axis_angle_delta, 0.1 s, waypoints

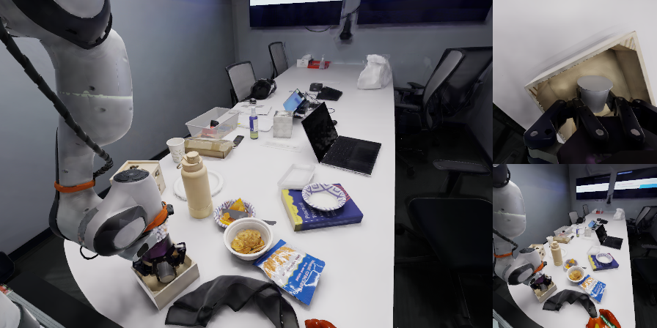R 303 -6 25, 0 1 -100, 71 -71 0, 43. Camera 27 -415 645, 76 38 -53, 42 -91 -5

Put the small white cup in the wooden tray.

position: 0.0 0.0 0.3; rotation: -0.84 -0.05 -0.54 0.4; gripper: 0.3
